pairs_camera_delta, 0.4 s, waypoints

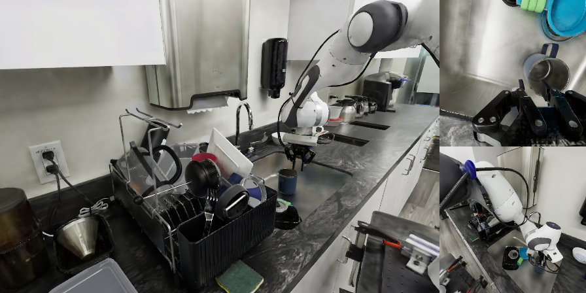R 364 96 1055, 2 94 34, -86 -16 49, 35. Camera 462, -2 -94 -35

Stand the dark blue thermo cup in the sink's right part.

position x=-1 y=+19 z=+6 rotation rx=+0.1 ry=+0.1 rz=+0.0 grip=+1
